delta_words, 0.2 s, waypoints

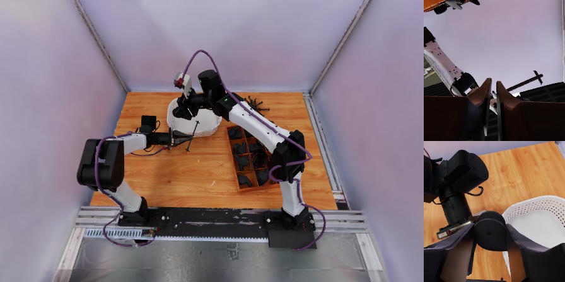R -144 578 487, -92 34 21, 23 2 97, 40. L -110 693 427, 95 29 14, -4 -33 94, 3. Camera 853, -2 86 51, 100 2 0

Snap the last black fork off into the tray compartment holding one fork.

R right 2 up 7 tipaway 0 close 40 L left 2 away 2 ccw 1 close 3
